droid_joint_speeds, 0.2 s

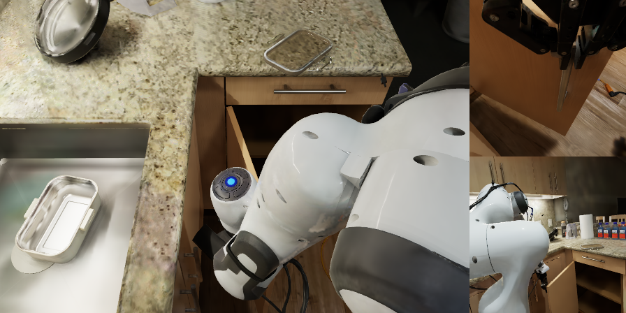R joints 64 54 -17 -115 9 164 95, 406 363 -234, 12 -15 -98, -75 -66 1, 12. Camera 2 424 624, 63 -2 -78, -3 -100 0

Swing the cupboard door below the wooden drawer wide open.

[-0.01, 0.00, 0.01, -0.01, 0.01, 0.01, -0.02, 0.61]
